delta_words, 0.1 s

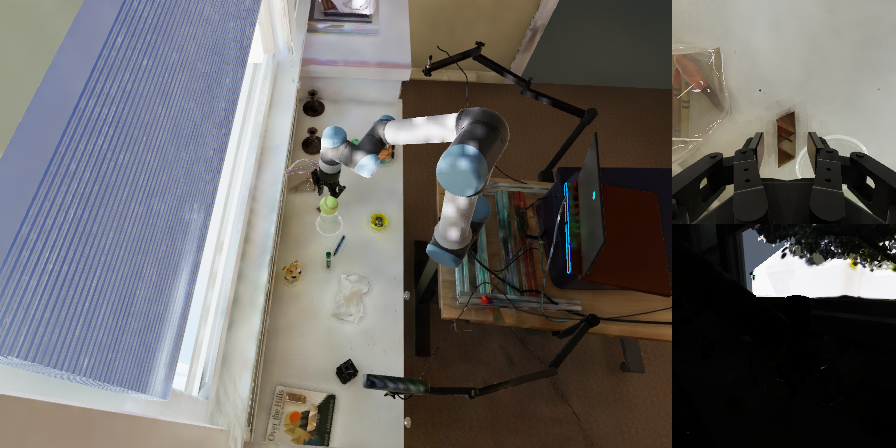R -34 1346 813, -10 98 -14, 81 0 -58, 40. Camera 1404, 0 89 46, 100 0 0

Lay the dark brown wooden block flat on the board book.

R left 3 down 33 near 4 ccw 1 open 1
